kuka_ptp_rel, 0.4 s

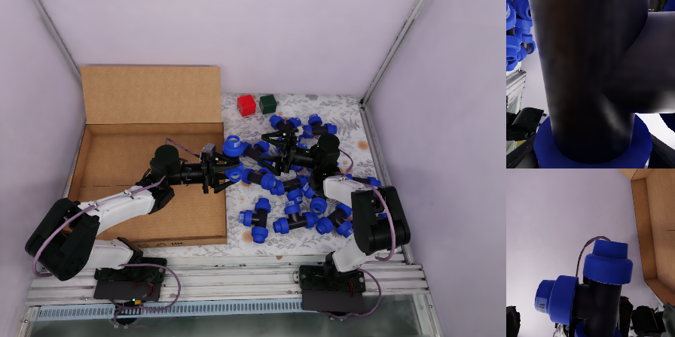R joints 15 90 39 51 -66 99, 317 -66 237, 18 98 -1, -16 2 -99, 92. L joints -32 73 30 41 50 -105, 228 14 251, 15 -99 -3, 29 2 96, 55. Camera -182 3 989, 50 -5 -87, 3 -100 7

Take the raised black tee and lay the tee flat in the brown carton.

R: PTP_REL {A1 -4.07, A2 -0.72, A3 6.84, A4 -17.48, A5 4.30, A6 -14.36}
R: GRIP(93.0)
L: PTP_REL {A1 5.12, A2 3.32, A3 8.49, A4 -12.68, A5 -3.46, A6 5.36}
L: GRIP(39.9)
